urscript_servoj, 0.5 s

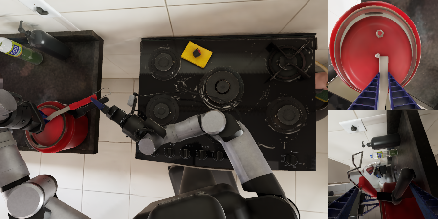R joints -77 -11 87 -81 -146 -55 -63, 485 245 130, 83 56 -3, -10 9 -99, 103. L joints -104 63 -93 -33 101 96 -8, 477 455 179, -3 22 -98, 97 25 3, 18. Camera 280 -100 896, 11 12 -99, -31 -94 -15
servoj([-1.3489, -0.1881, 1.5142, -1.4107, -2.5440, -0.9625, -1.0975]) # right
rq_move(1) # right
servoj([-1.8184, 1.1019, -1.6196, -0.5701, 1.7621, 1.6796, -0.1425]) # left
rq_move(211) # left

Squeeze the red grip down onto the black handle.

servoj([-1.3327, -0.1823, 1.5161, -1.3815, -2.4992, -0.9390, -1.0446]) # right
rq_move(38) # right
servoj([-1.8535, 1.0960, -1.6929, -0.6135, 1.7787, 1.6676, -0.1825]) # left
rq_move(255) # left
